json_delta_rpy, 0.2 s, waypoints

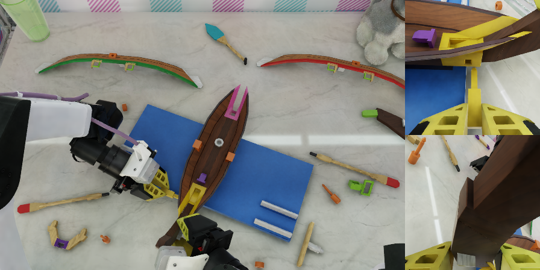R 148 59 77, 65 67 -36, 67 -27 69, 32. L 240 104 33, -35 -80 -48, -92 38 4, 10. Camera 12 2 714, 46 3 -89, 1 -100 -2

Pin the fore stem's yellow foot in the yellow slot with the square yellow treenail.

{"right": {"position": {"x": 0.0, "y": 0.0, "z": -0.1}, "rotation": {"roll": -0.1, "pitch": 0.0, "yaw": 0.0}, "grip": 0.00}, "left": {"position": {"x": 4.7, "y": -3.8, "z": 3.7}, "rotation": {"roll": -0.4, "pitch": -2.5, "yaw": -0.5}, "grip": 0.00}}
